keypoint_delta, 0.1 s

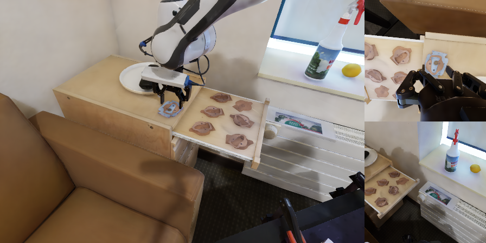R -16 470 603, -1 100 0, -94 -1 35, 72. Camera 492, 3 68 73, 100 -5 0

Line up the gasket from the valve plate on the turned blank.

R500506500504500498496500501
